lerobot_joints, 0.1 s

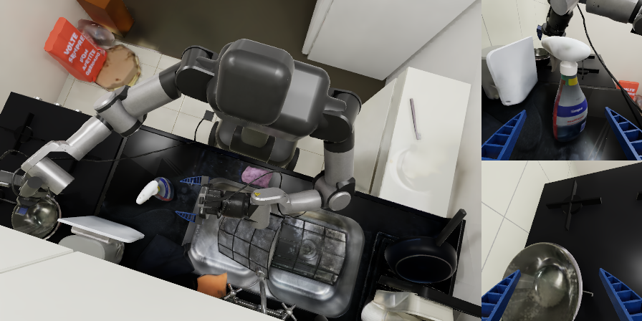R joints -50 -60 0 -46 -20 62 -22, 524 -710 133, 42 -63 -65, -90 -21 -38, 101. L joints -44 31 -46 -106 -96 -27 -56, 357 -178 157, 16 -98 -14, -98 -17 6, 101. Camera 316 23 1099, -15 -5 -99, -30 95 0
{"right_j1.pos": -49.7, "right_j2.pos": -60.1, "right_j3.pos": -0.4, "right_j4.pos": -45.9, "right_j5.pos": -19.5, "right_j6.pos": 62.1, "right_j7.pos": -21.6, "right_grip.pos": 99, "left_j1.pos": -43.6, "left_j2.pos": 31.3, "left_j3.pos": -45.8, "left_j4.pos": -105.6, "left_j5.pos": -96.5, "left_j6.pos": -27.2, "left_j7.pos": -55.7, "left_grip.pos": 98}

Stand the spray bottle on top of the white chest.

{"right_j1.pos": -49.7, "right_j2.pos": -60.1, "right_j3.pos": -0.4, "right_j4.pos": -45.9, "right_j5.pos": -19.5, "right_j6.pos": 62.1, "right_j7.pos": -21.6, "right_grip.pos": 100, "left_j1.pos": -45.2, "left_j2.pos": 28.8, "left_j3.pos": -48.9, "left_j4.pos": -103.9, "left_j5.pos": -96.8, "left_j6.pos": -25.1, "left_j7.pos": -51.8, "left_grip.pos": 100}
